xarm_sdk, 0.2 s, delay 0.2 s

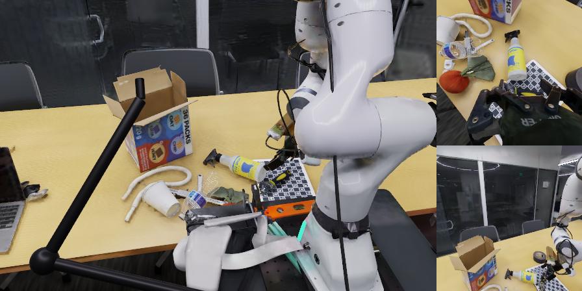R 437 23 121, 44 44 -78, 72 -69 3, 88. Camera -510 338 922, 79 -11 -60, -13 -99 0
arm.set_servo_cartesian([436.7, 23.3, 121.2, 178.1, -38.4, 47.6])
arm.set_gripper_position(850)

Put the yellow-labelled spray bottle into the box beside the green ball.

arm.set_servo_cartesian([459.0, 43.6, 85.1, 177.9, -37.9, 48.5])
